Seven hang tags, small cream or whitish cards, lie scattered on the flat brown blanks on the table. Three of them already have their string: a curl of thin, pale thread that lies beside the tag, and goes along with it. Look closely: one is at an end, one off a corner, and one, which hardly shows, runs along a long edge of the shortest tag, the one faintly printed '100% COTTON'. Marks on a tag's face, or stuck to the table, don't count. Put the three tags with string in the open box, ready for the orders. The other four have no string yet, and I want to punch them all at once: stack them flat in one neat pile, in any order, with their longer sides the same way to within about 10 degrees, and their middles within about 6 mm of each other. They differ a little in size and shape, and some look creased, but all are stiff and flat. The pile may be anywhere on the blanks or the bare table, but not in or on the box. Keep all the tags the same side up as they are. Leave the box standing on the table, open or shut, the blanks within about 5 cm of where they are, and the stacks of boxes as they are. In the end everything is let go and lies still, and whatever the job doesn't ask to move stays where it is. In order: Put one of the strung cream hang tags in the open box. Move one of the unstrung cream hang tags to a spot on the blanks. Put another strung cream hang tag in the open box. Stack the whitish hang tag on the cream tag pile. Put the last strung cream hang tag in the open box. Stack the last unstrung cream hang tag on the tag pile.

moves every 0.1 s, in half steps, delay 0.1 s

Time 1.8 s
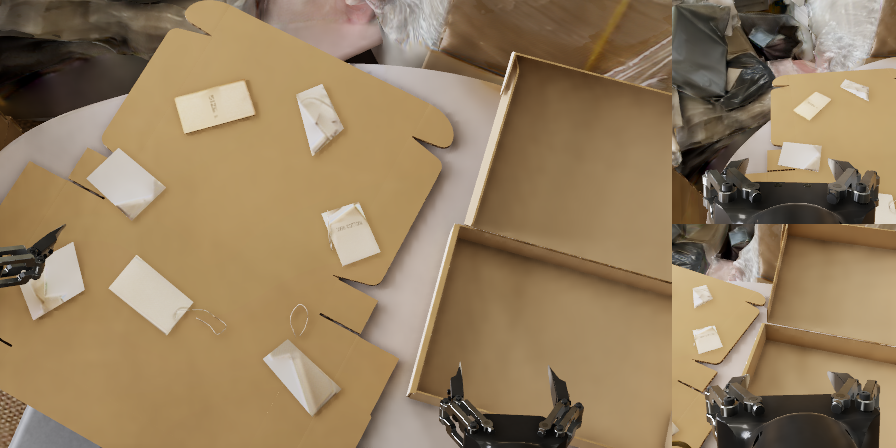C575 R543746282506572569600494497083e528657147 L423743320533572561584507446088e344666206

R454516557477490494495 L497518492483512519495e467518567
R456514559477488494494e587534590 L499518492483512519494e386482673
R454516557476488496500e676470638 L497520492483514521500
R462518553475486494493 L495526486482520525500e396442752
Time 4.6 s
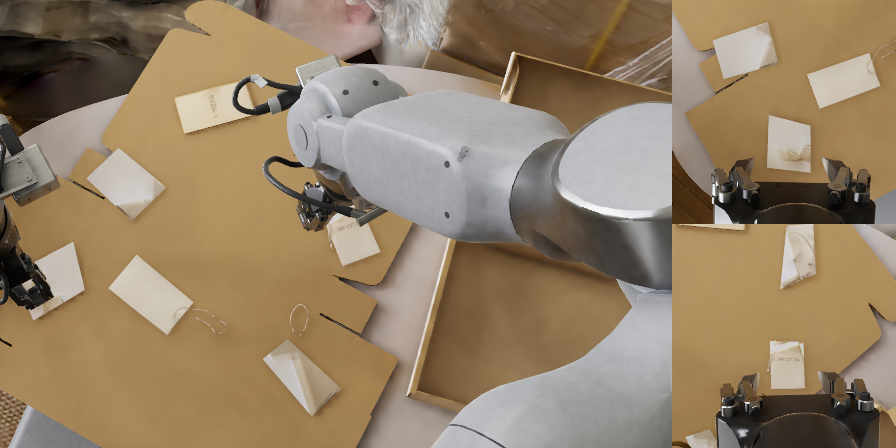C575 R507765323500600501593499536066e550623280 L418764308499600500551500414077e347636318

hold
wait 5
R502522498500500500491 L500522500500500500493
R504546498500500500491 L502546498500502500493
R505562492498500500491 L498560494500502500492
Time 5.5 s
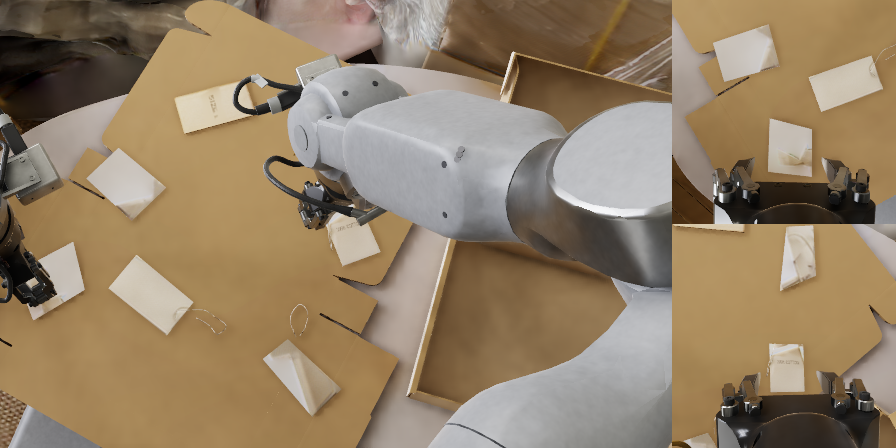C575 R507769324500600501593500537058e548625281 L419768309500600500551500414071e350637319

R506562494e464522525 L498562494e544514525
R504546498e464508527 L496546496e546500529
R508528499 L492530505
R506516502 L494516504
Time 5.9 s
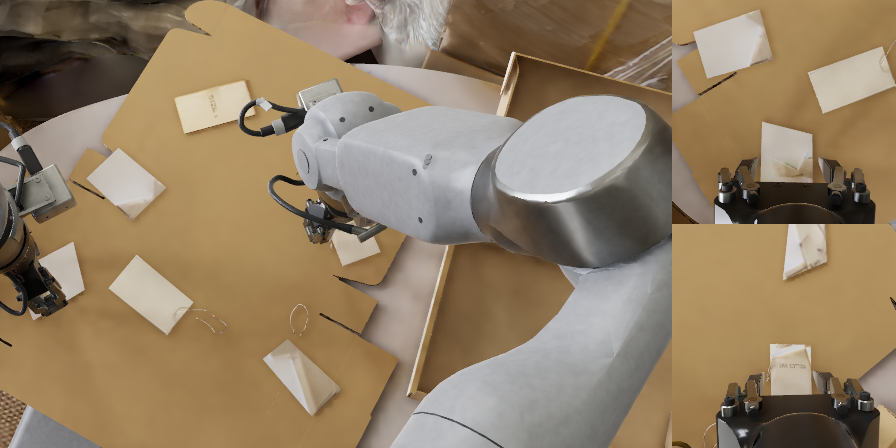C575 R507778323500600500593500537055e543629284 L419777308500600500551500414068e357639323

R502512496 L498512500e525492516
R500506498500498500481e487494511 L500506496498502500482e521490517
R500504498500498500481e487492511 L496502502500502502482
R504504500500500498486 L496502500500500502486
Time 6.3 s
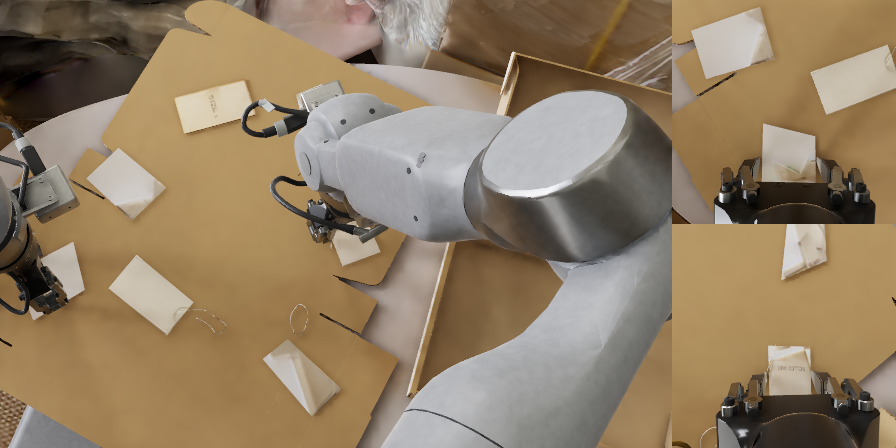C575 R507779323499600500593501537042e542629285 L420778308500600500550500414055e359638325

R500500500500500500494 L500500500500500500494
R500500500500500500494 L500500500500500500494
R500500500500500500494 L500500500500500500494
R500500500500500500504 L498500500500500500504
hold
R502494500 L498492500
R502486500 L498486500
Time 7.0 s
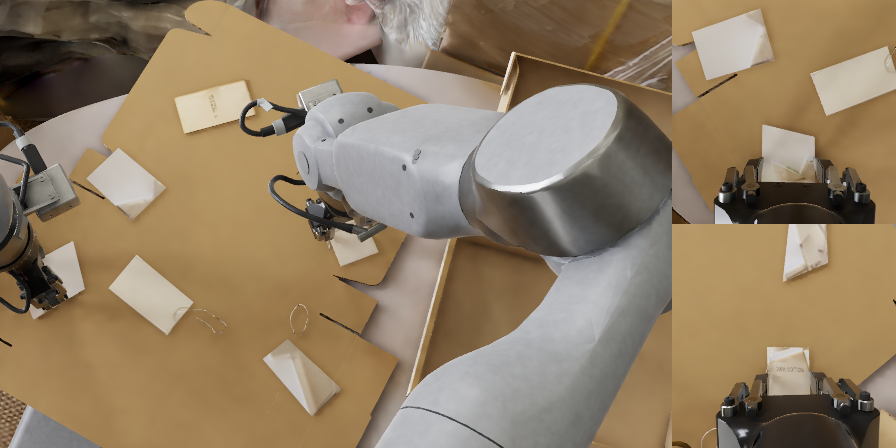C575 R506779323499600500593501537042e542628285 L420778308500600500551500414055e359637325

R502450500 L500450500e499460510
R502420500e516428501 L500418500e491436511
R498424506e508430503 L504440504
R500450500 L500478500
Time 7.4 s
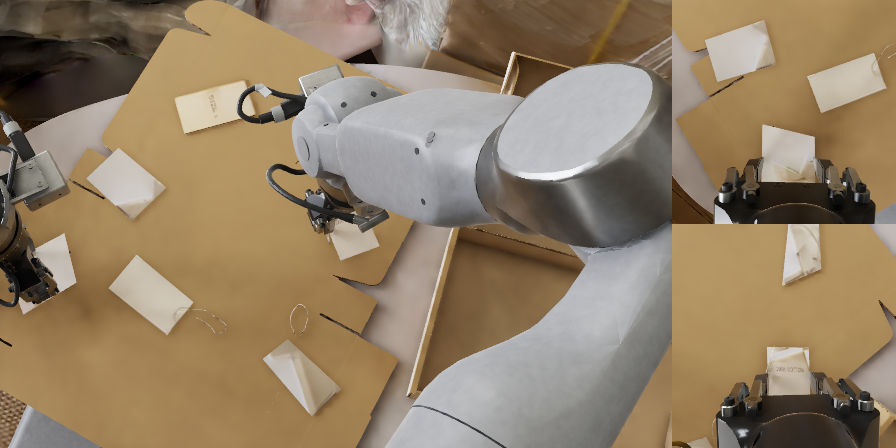C575 R506767324499600500593501537042e544619285 L420767309501600500551500414055e359630326

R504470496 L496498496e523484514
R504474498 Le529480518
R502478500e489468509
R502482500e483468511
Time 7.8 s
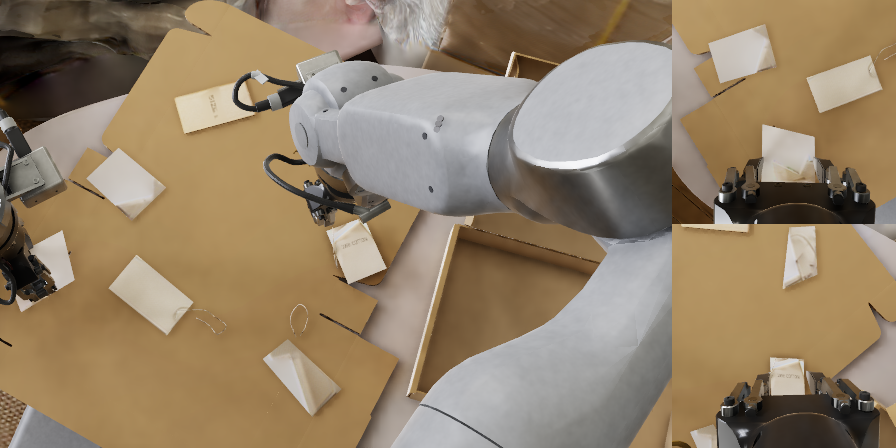C575 R506762323499600500593501536037e544613285 L420767308500600500551500414055e361626328

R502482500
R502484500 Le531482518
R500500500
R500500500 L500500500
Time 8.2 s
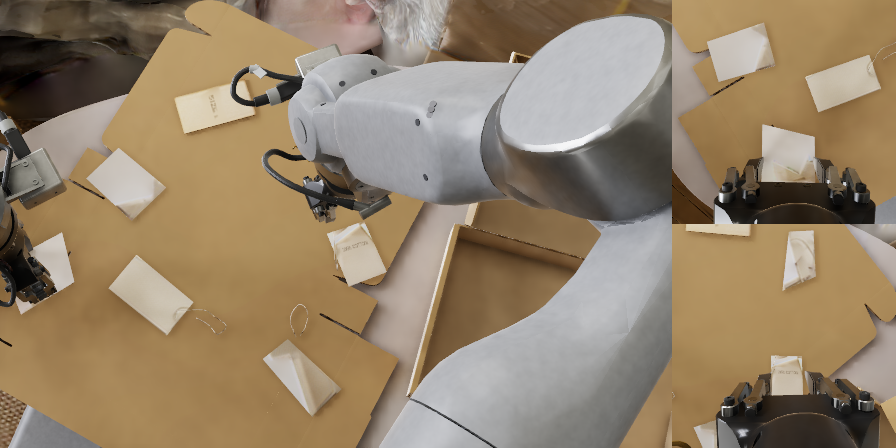C575 R507760323499600500593501537036e542609286 L420767308500600500550500414055e362625329

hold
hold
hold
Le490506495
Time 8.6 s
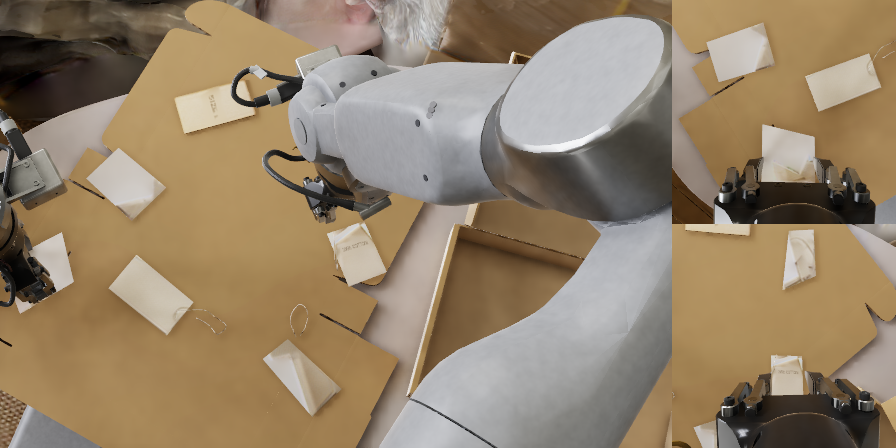C575 R506760323499600500593501537036e542609286 L420767308500600500550500414055e363625329

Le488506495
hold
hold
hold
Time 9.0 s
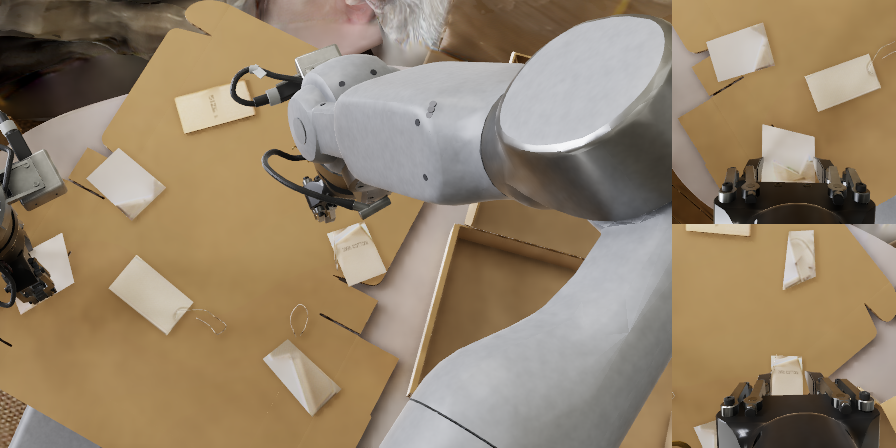C575 R506760323499600500593501537036e542609286 L420767308500600500551500414055e362625329

hold
R505520490500500500514
R509542479500500500509
R514560467498500498514
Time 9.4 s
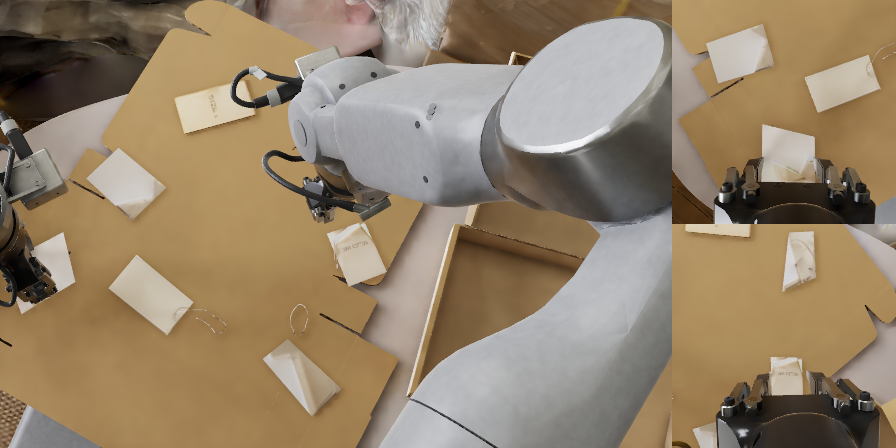C575 R507763322499600501593500537046e543612286 L420767308500600500551500414055e362625329

R514560467498500498508
R510560477500500500506
R507562483
R503550490
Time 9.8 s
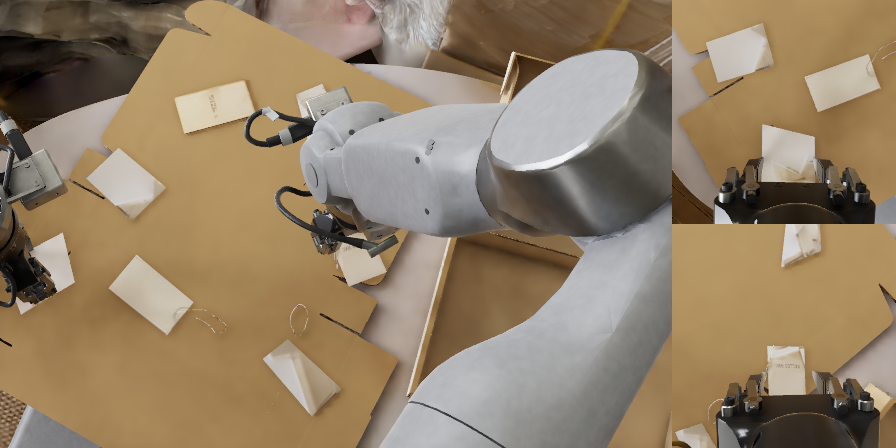C575 R509775317500600501593500537053e542619286 L420767308500600500551500414055e362625329

R500534494
R498518500
R498514498
R500508498500500500482
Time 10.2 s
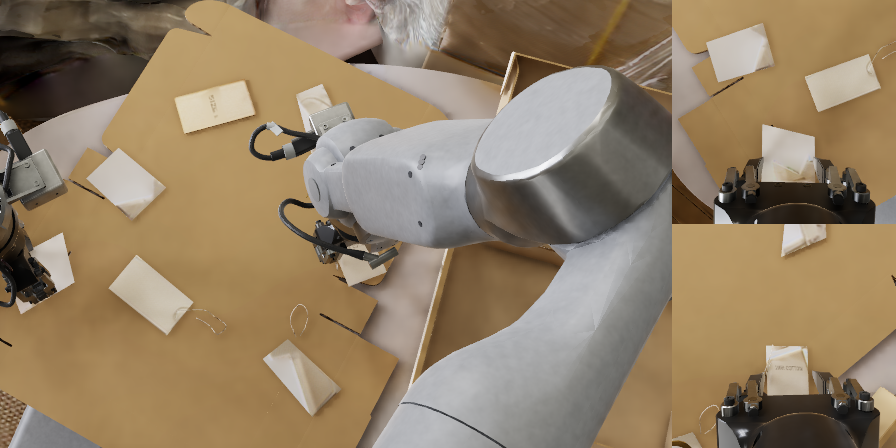C575 R509779317500600501593500537053e541624286 L420767308500600500551500414055e362625329

R500506496500500500482
R500504496500500500487
R500504496500500500494
R500504496500500500494
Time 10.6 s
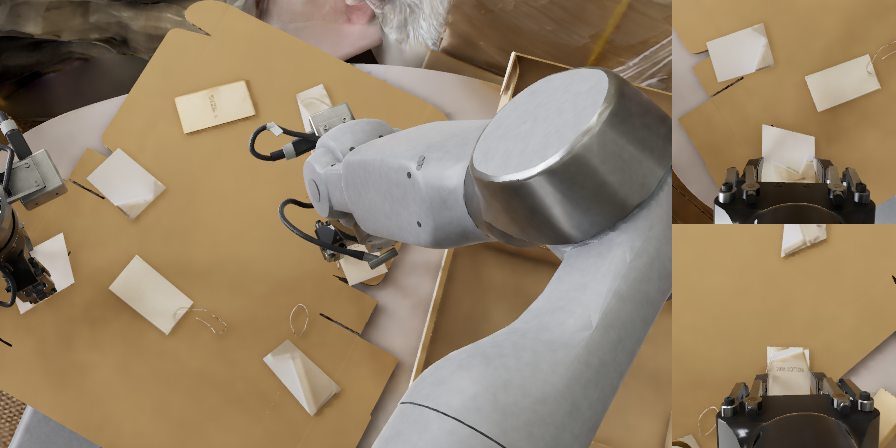C575 R509779317500600501593500537042e541623286 L420767308500600500551500414055e362625329

R500504496498500500494
R500496496498500500504
R500488496
R500450496
R502416502
R498398506e533422482
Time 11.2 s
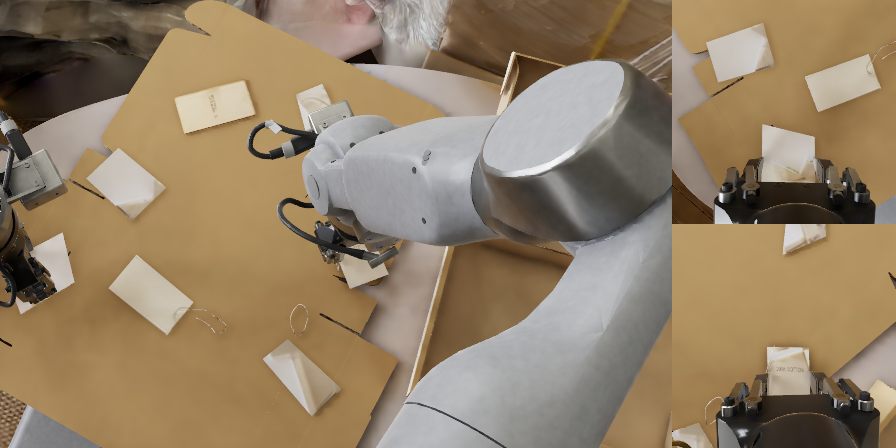C575 R510771316500600500593500537042e543617285 L420767308500600500551500414055e362625329

R496396502e528420478
R496436500
R496476502
R498500496
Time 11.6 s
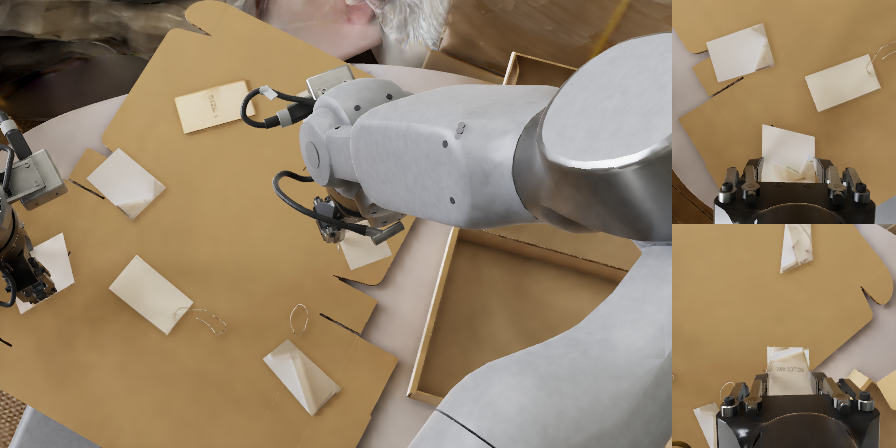C575 R509758317500600500593500537042e547607283 L420767308500600500551500414055e362625329

hold
hold
R515500489500496500500 L521498517500514498500
R526500478500494500500 L542496533500528498500
R536500469500492500500 L558494550502534498500
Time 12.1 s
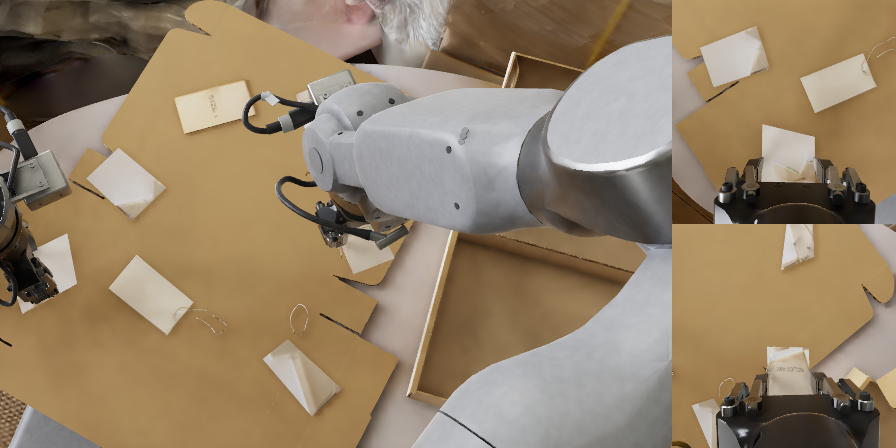C575 R512758314500600500592500539042e548606282 L423767310501600499542498409055e367624331

R534498471500492500500e502474496 L560494554504536498500e591464534
R536498469500492500500e498470498 L560494554504536500500e601456533
R536496471500490500500 L554494556504536500500
R536498467500492500500 L552496556504536500500
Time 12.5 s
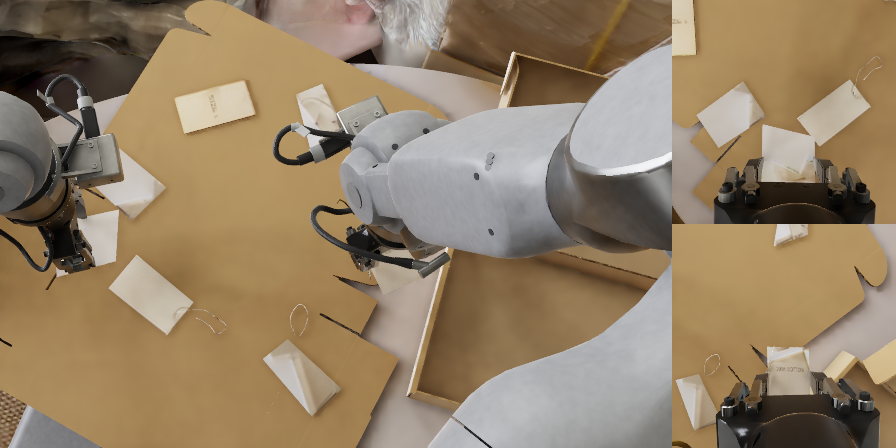C575 R519758309500600500589500545042e550602280 L435766319502600499517499401055e383618336

R536498469500492500500 L552496554504536500500e591462511
R532498468500492500500e504480494 L556494552504536500500e603456509
R534498469500492500500e502480494 L554492556504536500500
R536498469498492500500 L554494556504534500500
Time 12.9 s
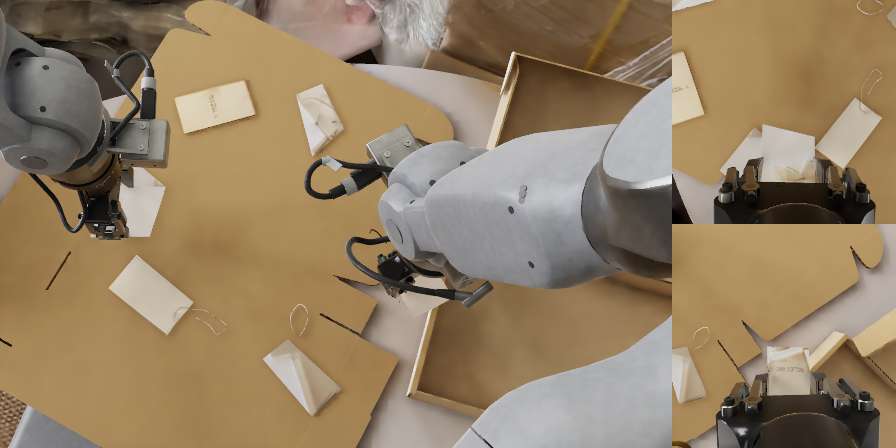C575 R526758303500600501587500549042e552599277 L445765326503600499494500400055e397613337

R536498469500492500500 L556494556504534500500
R536498471500492500500 L558494554504536500500
R534498467498492502500 L558494556504536500500
R536500471500492500500 L556494554504534500500
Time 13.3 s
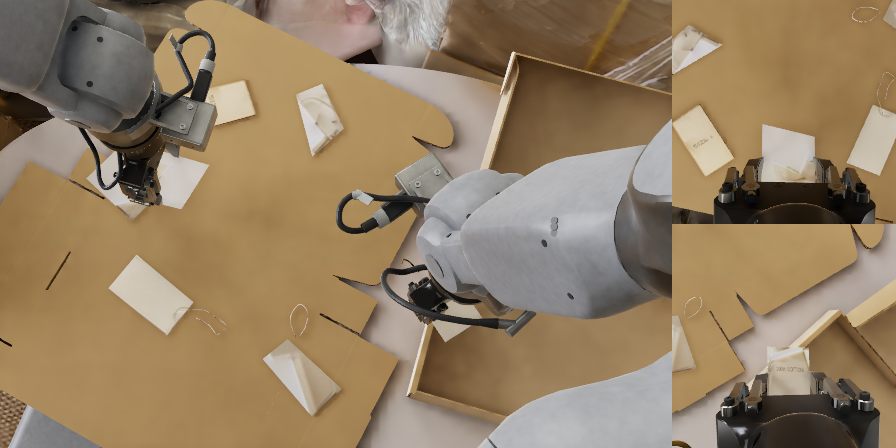C575 R534758296500600500583500555042e555597274 L457764337503600500465501406055e411610336

R536502469500492500500 L556492554504534498500
R532510470500492500500 L558492554504536498500e522514496
R532518474500492500500 L556492556504536500500e512524497
R523530478500492500500 L562496548502532498500
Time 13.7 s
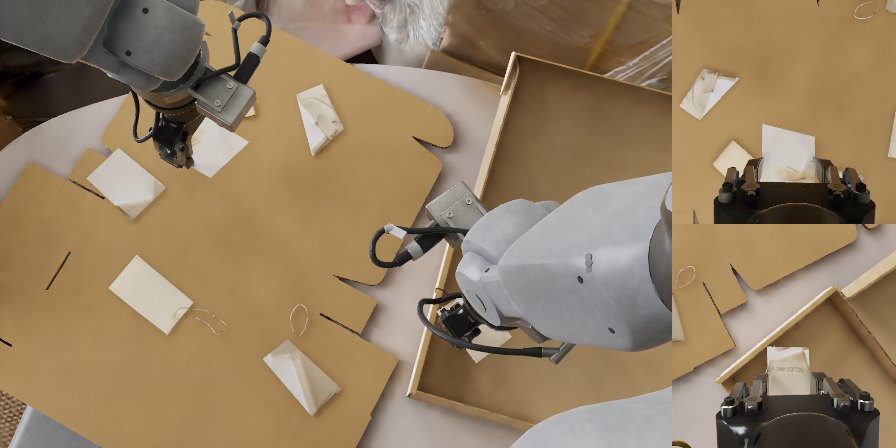C575 R540759292500600501580499560042e557597272 L467763345504600501444503417055e418611335

R519540483498494500500 L564496548504534498500
R509546489498492500500e508544501 L560494548504536500500e524530492
R504548496500492500500e504546502 L556494550504534500500e512538495
R498528500 L540498529502516498500
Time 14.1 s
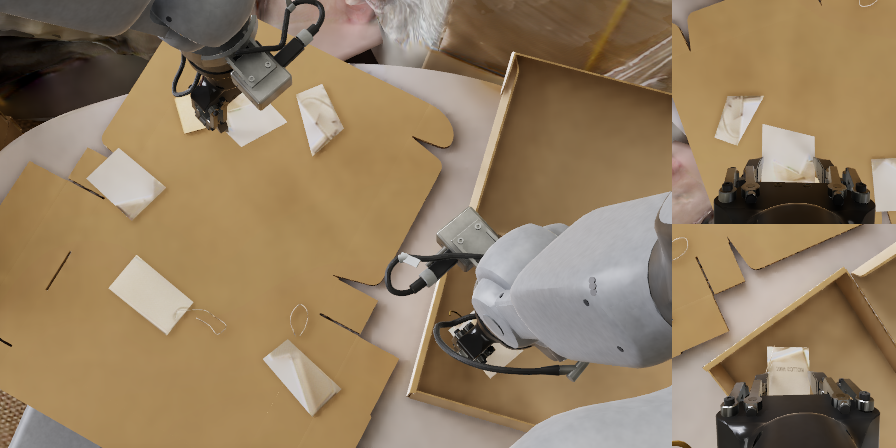C575 R543767289500600500577500564042e558603272 L478762355504600502425504434055e423615334

R500524502500496500500 L534498526502516500500
R498528506 L534498524500522500500e508530495
R496532500500496502500 L536496531502522500500e500536496
R498518500 L523498516500510498500
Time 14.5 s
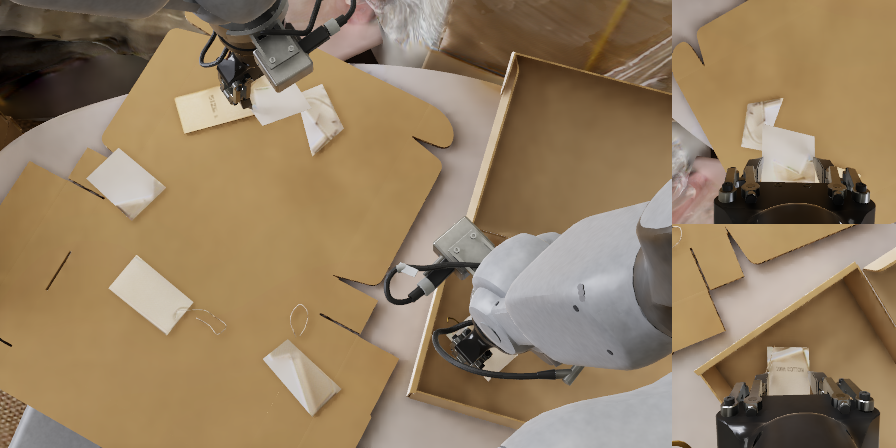C575 R543774289500600500575500566042e558609273 L486762361505600502415505448055e426621333

R498514502 L521498513500508498500
R498514502 L521498513500512500500
R496516500 L519498515502512500500e498526498
R496512500 L513498513502508500500e488530499
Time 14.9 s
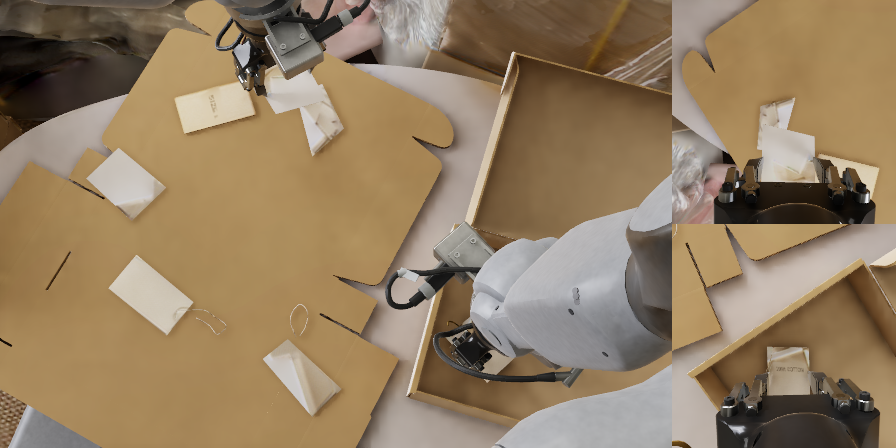C575 R544777289500600500575500566042e557612274 L489761364505600503411506455055e426625332

R496510502 L514500505498504498500
R496510502 L517498507500506500500
R496510502 L515498509500508500500
R496510500 L513498507500508500500e498522496
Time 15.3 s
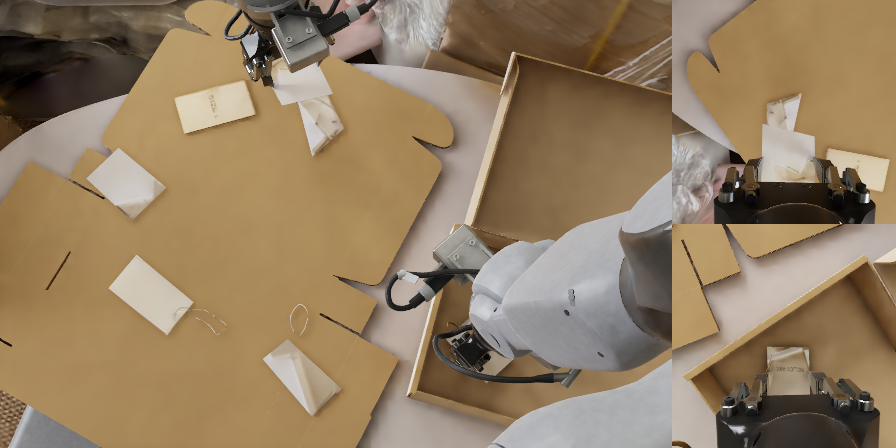C575 R544778289500600500575500566042e557614274 L492761365506600502409507459055e425628332

R496506502 L505500508e488524499
R496504500 L508500497
R496502502
R496500500
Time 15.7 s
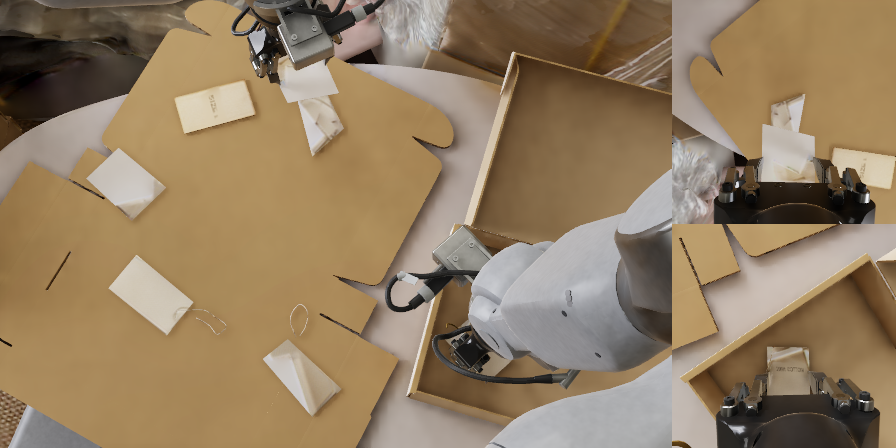C575 R544779289500600501575500566042e557615274 L493761366506600502408507460055e425631331

R496500500
R496500500
R496500500
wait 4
R498500500500500500517
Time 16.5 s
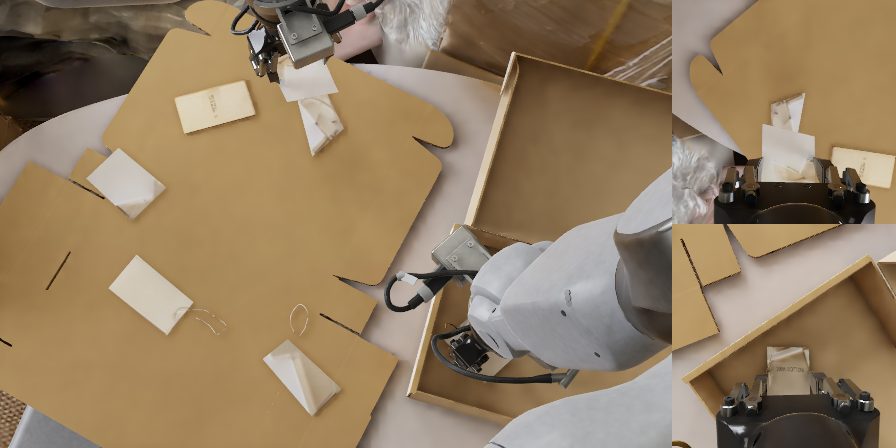C575 R543779289500600501575500566042e557615274 L493761366506600502409506460055e425631331

R500500500500500500517
R500500500500500500513
hold
hold
